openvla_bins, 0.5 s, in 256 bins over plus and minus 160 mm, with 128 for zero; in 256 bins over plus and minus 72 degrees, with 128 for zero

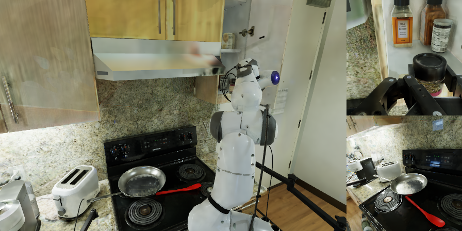R 403 -224 1187, -28 -12 95, 96 -8 27, 45. Camera 903, 0 -95 -31

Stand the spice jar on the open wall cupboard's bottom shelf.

119 118 163 137 127 130 15
